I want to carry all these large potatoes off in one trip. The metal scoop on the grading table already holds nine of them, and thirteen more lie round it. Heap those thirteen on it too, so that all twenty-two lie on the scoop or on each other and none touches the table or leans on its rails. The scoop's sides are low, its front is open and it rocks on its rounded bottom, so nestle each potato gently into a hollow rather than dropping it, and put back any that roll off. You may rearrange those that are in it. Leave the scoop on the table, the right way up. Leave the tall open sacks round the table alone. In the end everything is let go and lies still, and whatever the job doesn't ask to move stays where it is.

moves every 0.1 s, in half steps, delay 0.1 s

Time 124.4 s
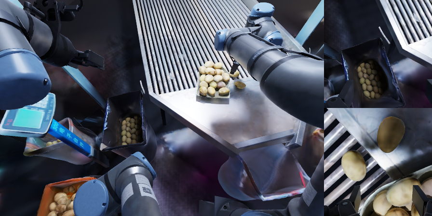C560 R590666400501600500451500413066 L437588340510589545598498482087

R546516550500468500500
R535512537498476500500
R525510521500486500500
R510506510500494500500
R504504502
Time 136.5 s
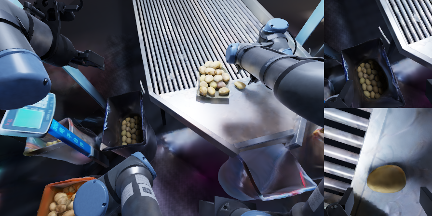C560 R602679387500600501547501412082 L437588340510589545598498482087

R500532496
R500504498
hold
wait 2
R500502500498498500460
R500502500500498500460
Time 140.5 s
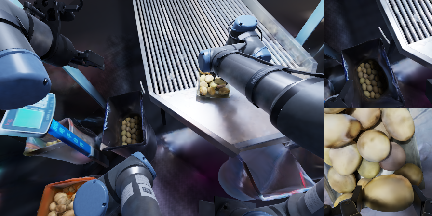C560 R566663376500600501590501456063 L437588340510589545598498482087

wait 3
R502508498
R504514500
R504518500
R504518500
R502514498
R502514498
R502512498
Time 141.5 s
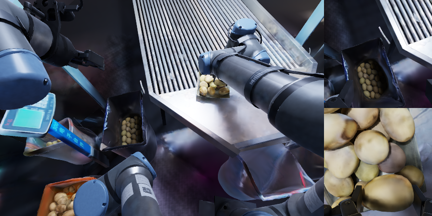C560 R566666376500600501590501455063 L437588340510589545598498482087

R500514500
R500512500
R500512500
R500510498
R500510500
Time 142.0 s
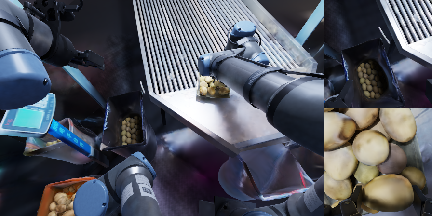C560 R566668376500600501590501455063 L437588340510589545598498482087

R500510500
R500510500
R500508500
R500508498
R500508500
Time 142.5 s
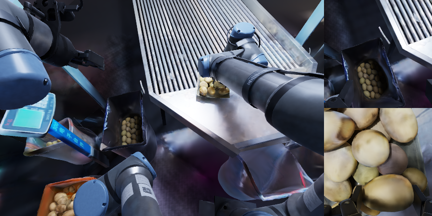C560 R566669376500600501590501455063 L437588340510589545598498482087

R500510500
R500510500
R500508500
R500508498
R500508500
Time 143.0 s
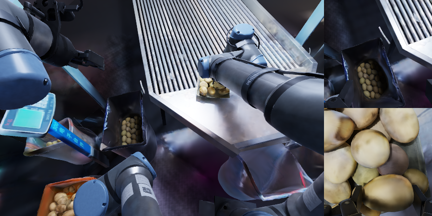C560 R566671376500600501590501455063 L437588340510589545598498482087

R500506498
R500504500
hold
hold
hold
R500502500500500500514
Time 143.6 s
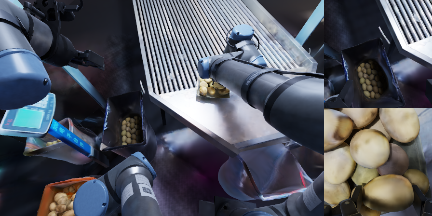C560 R566671376500600501590501455063 L437588340510589545598498482087

R500500500500500500512
R500488500500500500512
R500476500500500500507
R500466500
R500464502
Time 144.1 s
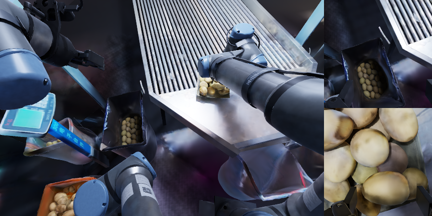C560 R566669376500600501590501455075 L437588340510589545598498482087

R500464500
R500464502
R500462500
R500464502
R500474500
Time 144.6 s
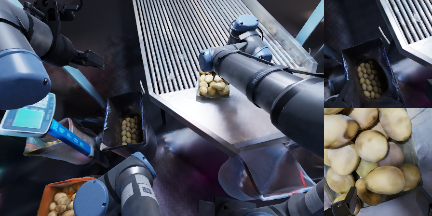C560 R566662376500600501590501455075 L437588340510589545598498482087

R500488500
R500496500
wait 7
R498482510
R493440534
R486386561
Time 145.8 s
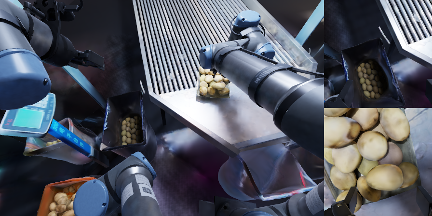C560 R566656378500600501590501455075 L437588340510589545598498482087

R483354569
R484356557
R489396534498500498500
R495454514
R496492504
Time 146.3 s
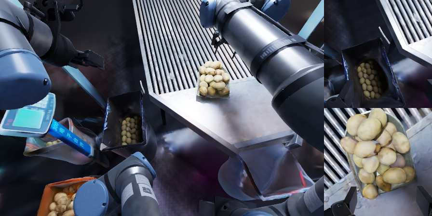C560 R564630389500600501590501455075 L437588340510589545598498482087

R498504500
R498504500
R498504500
R498504500
R500504500
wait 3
